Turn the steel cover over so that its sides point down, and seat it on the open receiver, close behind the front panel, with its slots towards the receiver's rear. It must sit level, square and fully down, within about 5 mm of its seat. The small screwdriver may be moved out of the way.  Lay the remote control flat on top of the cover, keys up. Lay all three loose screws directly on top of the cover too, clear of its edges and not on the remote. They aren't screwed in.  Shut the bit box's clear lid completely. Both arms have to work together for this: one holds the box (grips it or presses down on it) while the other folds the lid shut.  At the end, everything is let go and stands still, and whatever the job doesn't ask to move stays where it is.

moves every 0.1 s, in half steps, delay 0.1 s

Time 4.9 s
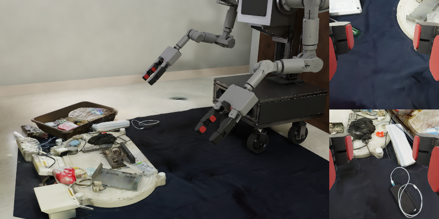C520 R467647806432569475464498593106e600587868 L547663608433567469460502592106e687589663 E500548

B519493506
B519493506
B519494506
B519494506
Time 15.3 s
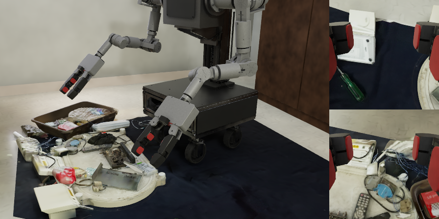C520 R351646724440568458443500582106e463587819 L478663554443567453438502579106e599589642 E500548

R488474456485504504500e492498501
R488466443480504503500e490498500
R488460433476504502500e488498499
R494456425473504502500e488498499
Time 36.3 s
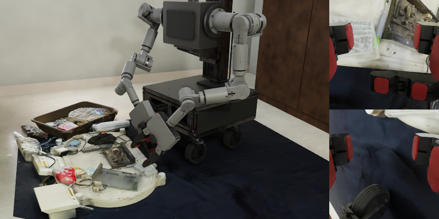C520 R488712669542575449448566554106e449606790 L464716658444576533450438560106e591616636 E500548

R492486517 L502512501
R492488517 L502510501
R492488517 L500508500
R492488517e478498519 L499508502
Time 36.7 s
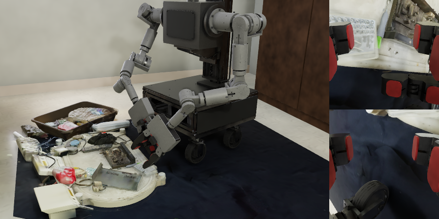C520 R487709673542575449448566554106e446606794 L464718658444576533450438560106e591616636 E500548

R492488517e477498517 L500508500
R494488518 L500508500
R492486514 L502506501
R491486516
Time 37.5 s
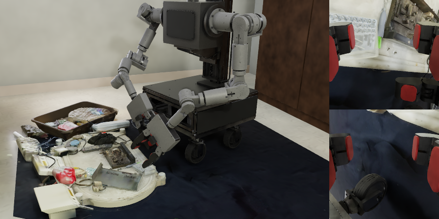C520 R484705679543575449448566554106e441605801 L464716659444576533450437560106e591616636 E500548

R495494506 L500484497
R496494505 L498486499
R498496503 L500492500
R498496503 L501492498
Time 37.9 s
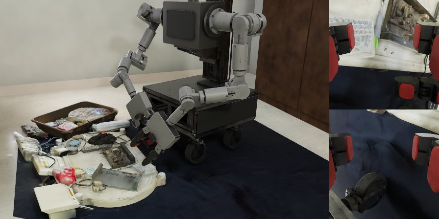C520 R484704680543575449448566554106e440605802 L464713658444576533450437560106e591616636 E500548

R496496505 L501490498
R498496503 L498490499
R498498503 L498492499
R498498503 L500494500
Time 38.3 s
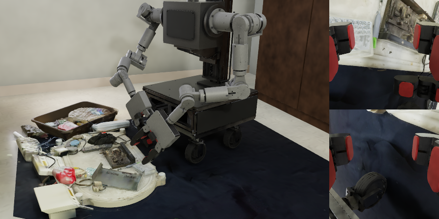C520 R483703680543575449448566554106e439605803 L464711658444576533450437560106e591616635 E500548

R498496503 L500494500
R499496502 L500494497
R499498502 L500494500
R499498502 L500494500
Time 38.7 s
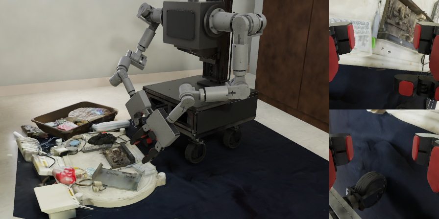C520 R482702681543575449448566554106e439605804 L464710658444576533450437560106e591616635 E500548

R500498503 L500494500
R499498502 L498494499
R499498502 L500494500
R499496502 L501494498
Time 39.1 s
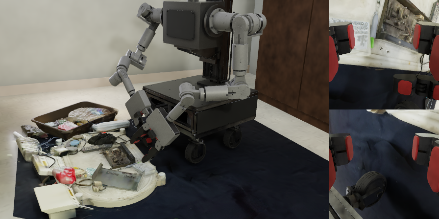C520 R482702681543575449448566554106e438605804 L463708658444576533450437560106e592616635 E500548

R499496504 L500494497
R498498503 L498496499
L500496500
hold
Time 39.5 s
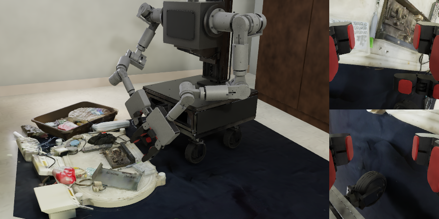C520 R482701681543575449448566554106e438605805 L463707658444576533450437560106e592616635 E500548

hold
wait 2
L504510508
L508518513
L509520514
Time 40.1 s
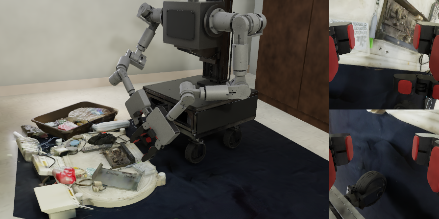C520 R482701682543575449448566554106e438605805 L464709659444576533450438560106e592616636 E500548

L508518513
L504514511
L502516507
L502516501
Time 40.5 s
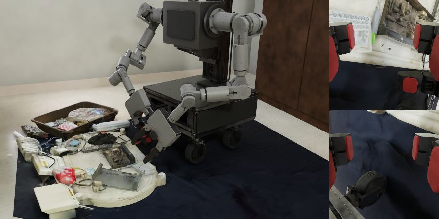C520 R482701682543575449448566554106e438605805 L465712661444576533450438560106e593616637 E500548

L500516500
L500512500
L500510500
L499510502
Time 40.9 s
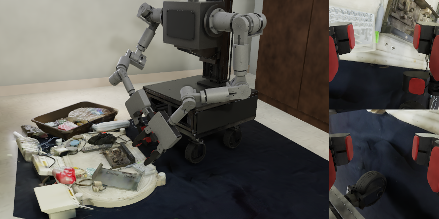C520 R482701682543575449448566554106e438605805 L466715661444576533450438560106e593616638 E500548

L500508500
L500508500
L499508502
L500506500
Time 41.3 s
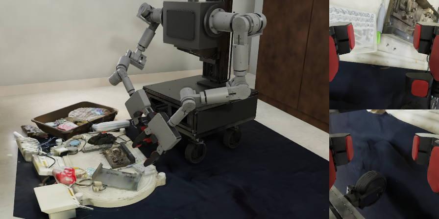C520 R482701682543575449448566554106e438605805 L466717661445576533450438560106e592616638 E500548

L500506500
L500508500
L500506500
L498504499
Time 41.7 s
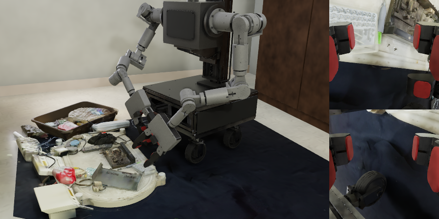C520 R482701682543575449448566554106e438605805 L466718661444576533450438560106e592616638 E500548

L500506500
L500508500
L500508500
L500508500
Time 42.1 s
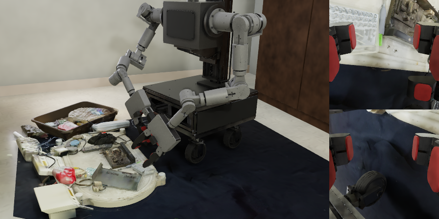C520 R482701682543575449448566554106e438605805 L465719661444576533450437560106e591616638 E500548

L502508501
L502508501
L502508501
L502508501
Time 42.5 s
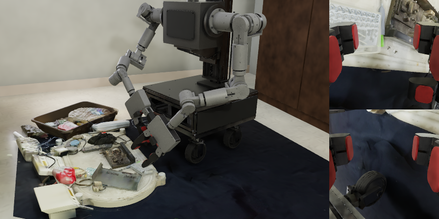C520 R482701682543575449448566554106e438605805 L464720661443576532450437560104e591616638 E500548

L502506501
L503504502
L503502502
L504502501
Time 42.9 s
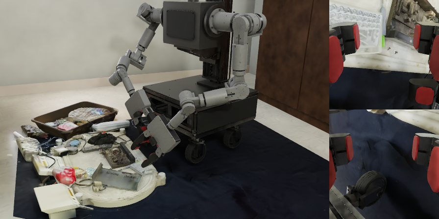C520 R482701681543575449448566554106e438605805 L464720661443576533451437560104e591616638 E500548

L504504501
L502504501
hold
L504502501
L504502501
L503504502
L503504500
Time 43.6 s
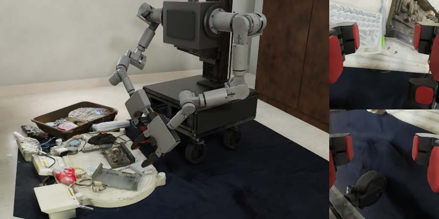C520 R482701681543575449448566554106e438605805 L464720661443576533451437560104e591616638 E500548

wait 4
L507502500
L510500500
L514500501
L516500499
L516502499
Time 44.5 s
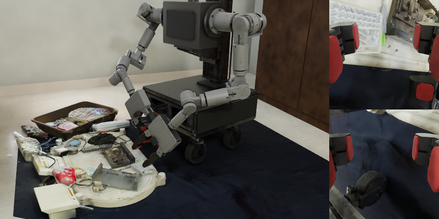C520 R482701681543575449448566554106e438605805 L466719661443575533451437560104e593616638 E500548

L514502501
L516502499
L518502499
L513498500
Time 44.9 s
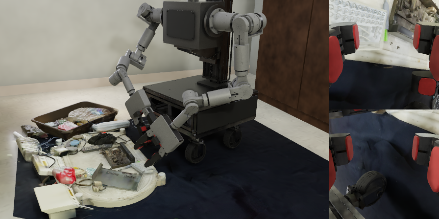C520 R482701681543575449448566554106e438605805 L469719661443576533451437560105e596616638 E500548

L506494499
L503492500
L501488498
L500482500
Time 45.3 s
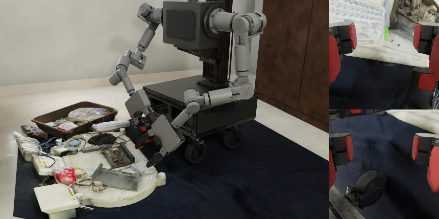C520 R482701681543575449448566554106e438605805 L471718661444576533450437560106e597616638 E500548

L497478500
L491478496
L488478489
L487478488
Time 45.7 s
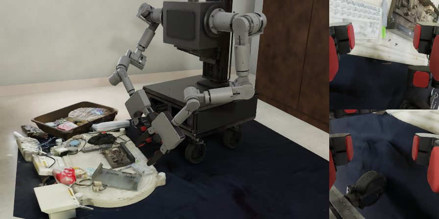C520 R482701681543575449448566554106e438605805 L470714660445576533450438560106e597616637 E500548

L486478489
L492486494
L492486494
L488480489
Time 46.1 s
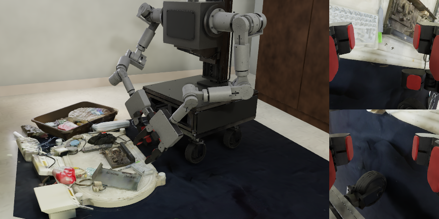C520 R482701681543575449448566554106e438605805 L468711658445576533450438560106e595616636 E500548

L485478486
L486478489
L492486494
L497496498
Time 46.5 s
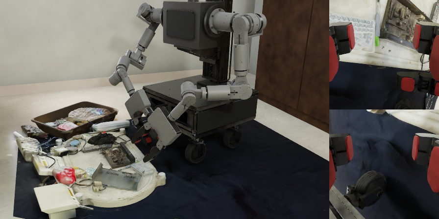C520 R482701681543575449448566554106e438605805 L465706656444576533450438560106e593615634 E500548

hold
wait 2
L487502500
L476504499
L474504498
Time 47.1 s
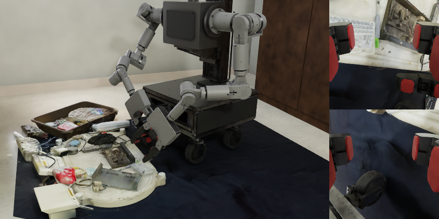C520 R482701681543575449448566554106e438605805 L464707655445577533449438560106e591615633 E500548

L474504498
L473506499
L474506498
L474506498
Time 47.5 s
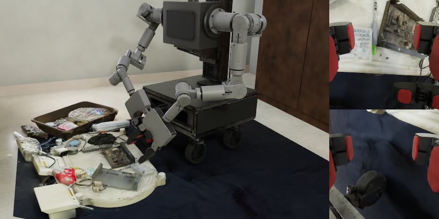C520 R482701681543575449448566554106e438605805 L458709655445577533450438560106e585614633 E500548

L473508499
L474506498
L474506498
L473508499
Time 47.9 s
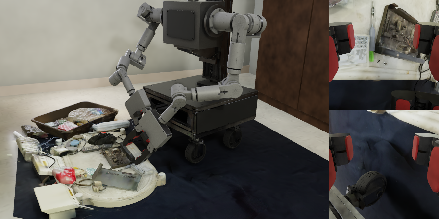C520 R482701681543575449448566554106e438605805 L453710654445577533450438560106e580613633 E500548

L474508498
L477512497
L478516496
L478518496
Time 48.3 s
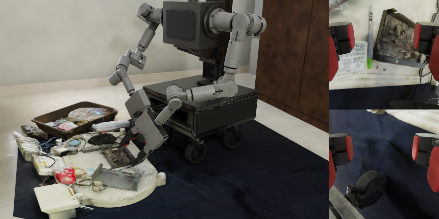C520 R482701681543575449448566554106e438605805 L448714654445577533450438560106e574611632 E500548

L480518497
L486520499
L494524498
L498516499
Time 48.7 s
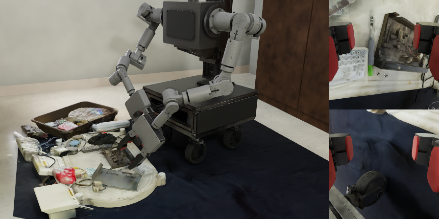C520 R482701681543575449448566554106e438605805 L446718654445577533450438560106e569610632 E500548

L502514501
L500520503e490494487
L505514504e498496489
L509504504
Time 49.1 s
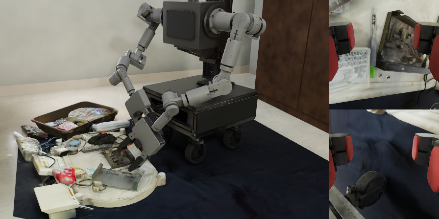C520 R482701681543575449448566554106e438605805 L446721655444576533450438560106e569609631 E500548

L514502505
L514502505
L515502504
L516500505
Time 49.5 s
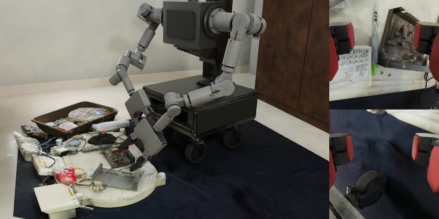C520 R482701681543575449448566554106e438605805 L448721655444576533450437560106e572610631 E500548

L516502502
L514502501
L507500500
hold
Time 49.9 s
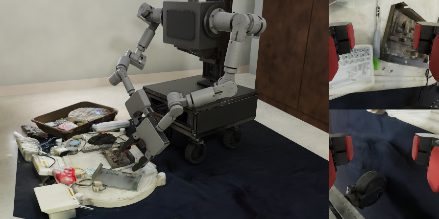C520 R482701681543575449448566554106e438605805 L451721656444576533450437560106e575611631 E500548

L495492496
L489482492
L490484493
L496480492
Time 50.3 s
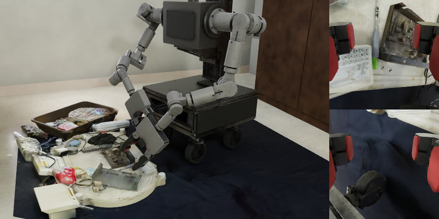C520 R482701681543575449448566554106e438605805 L449718655444576533450437560106e575611631 E500548

L502476494
L502472494
L504474495
L502484497
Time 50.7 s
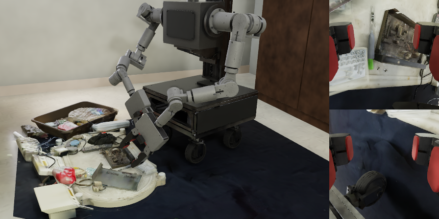C520 R482701681543575449448566554106e438605805 L449712653444576533450437560106e576611630 E500548

L508488496
L512480494
L509484494
L509484494
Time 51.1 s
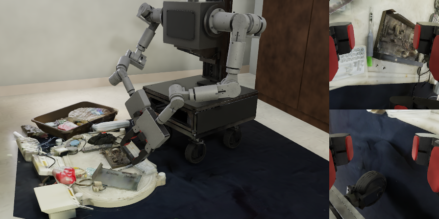C520 R482701682543575449448566554106e438605805 L451709653444576533450437560106e579612629 E500548

L513480492
L509484494
L504494498
hold
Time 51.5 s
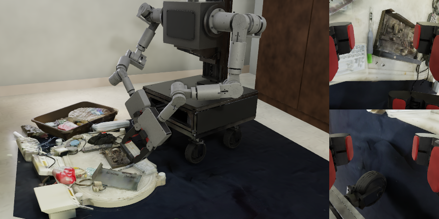C520 R482701682543575449448566554106e438605805 L453706652444576533450437560106e581612628 E500548

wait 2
B501500506
B501499511
B501498517
B500498519
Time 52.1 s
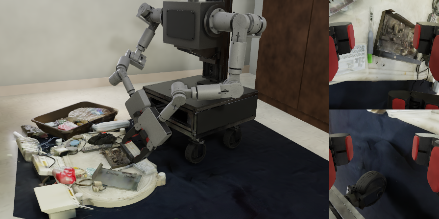C520 R482701681543575450448566554106e437605803 L454706651444576532450437559106e582612628 E500548

B500498521
B500497522
B500497523
B500497523
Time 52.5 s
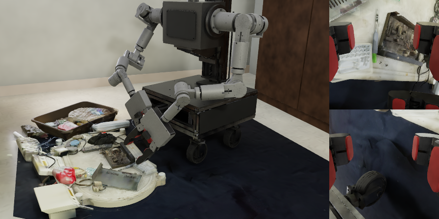C520 R485701679545575451446566552106e435605799 L457706648443576530447437558106e586612630 E500548

B500497523
B500496523
B500496523
B500496523
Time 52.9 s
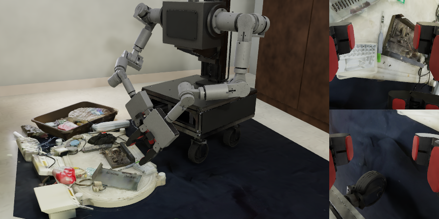C520 R487701676547575453444566549106e432605795 L461706644441576528445437555106e591612632 E500548

B500497523
B500497523
B500497523
B500496523
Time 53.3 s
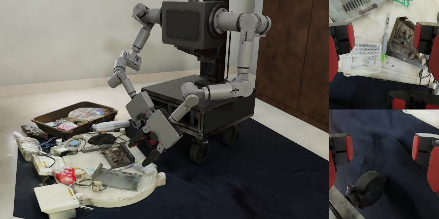C520 R490701674549575455442566547106e430605791 L465706641440576526443437553106e595612634 E500548

B500496523
B500496523
B500497523
B500497523
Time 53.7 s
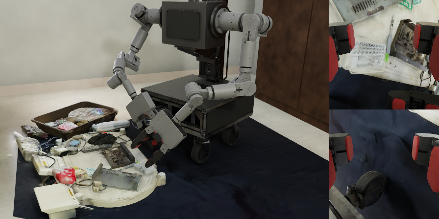C520 R492701672551575457440566545106e428605787 L469706638439576523441437551106e599612636 E500548

B500497523
B500496523
B500496523
B500496523
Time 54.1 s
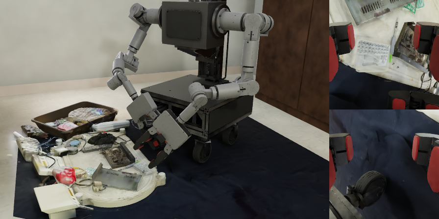C520 R495701671552575459438566542106e426605782 L473706636439576521439437548106e603612639 E500548

B500497523
B500497523
B500497523
B499497523
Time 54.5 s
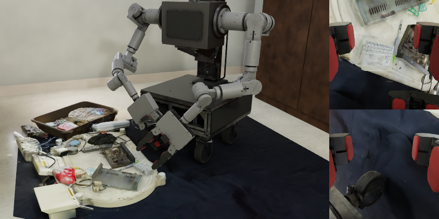C520 R497701669554575461436566540106e425605777 L477706633438576518437437546106e607612641 E500548

B499496523
B499496522
B500496523
B500497523
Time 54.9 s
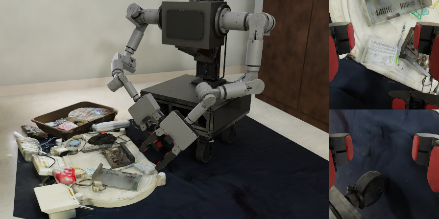C520 R500701667555575464435566537106e423605773 L481706631437576516435437543106e611612644 E500548

B500497523
B500497523
B500496523
B500496523
